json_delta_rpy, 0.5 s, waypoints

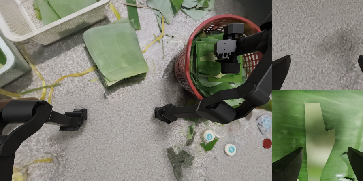R 302 -436 217, 12 -7 -99, 99 1 12, 56. L -346 237 297, -77 1 -64, 2 100 0, 86. Camera 125 -5 673, 2 -12 -99, 0 -99 12

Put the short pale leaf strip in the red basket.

{"right": {"position": {"x": -146.8, "y": -44.5, "z": 43.8}, "rotation": {"roll": -3.8, "pitch": -6.0, "yaw": -25.4}, "grip": 0.67}, "left": {"position": {"x": 0.1, "y": 0.0, "z": 0.1}}}
